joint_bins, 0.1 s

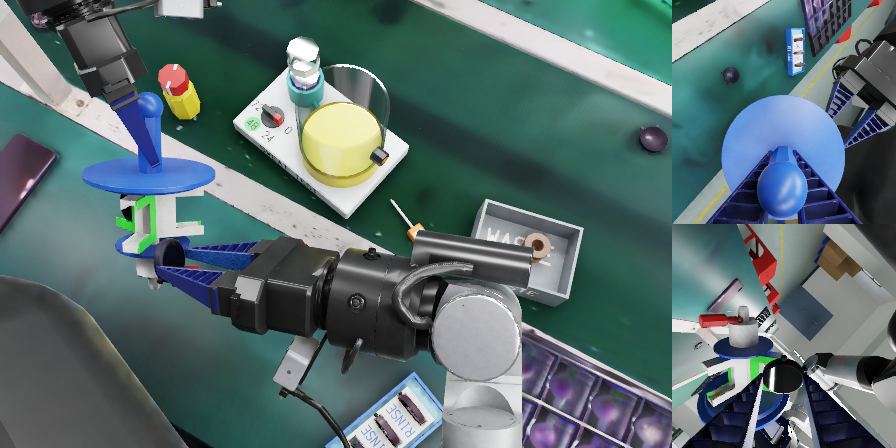R joints -41 -17 33 -98 -106 81 71, 176 145 291, -59 77 -26, -64 -25 72, 41. L joints 2 81 15 -109 128 92 79, 224 256 290, -14 -71 -69, -7 -69 72, 22. Camera 188 -68 869, 21 24 -95, 75 -66 0

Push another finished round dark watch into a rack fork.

135 135 128 129 121 125 128 75 128 128 128 128 128 128 128 0
